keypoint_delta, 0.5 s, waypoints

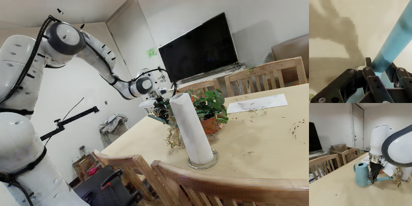R -69 333 879, 0 100 0, -69 0 73, 24. Camera 418, -9 21 97, 91 40 0

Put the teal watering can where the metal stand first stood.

R501500501521501477481501519
